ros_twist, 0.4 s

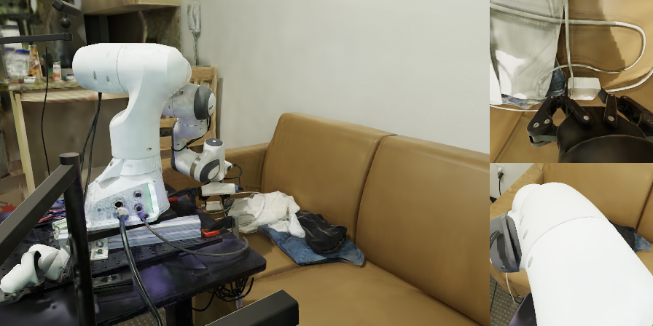R 490 544 52, 16 34 -93, -92 40 -1, 72. Camera -272 -900 752, 51 80 -30, 84 -54 0

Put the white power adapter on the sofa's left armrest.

twist: {linear: {x: -0.023, y: -0.009, z: 0.207}, angular: {x: 0.13, y: 0.01, z: 0.43}}
gripper: {position: 0.031}
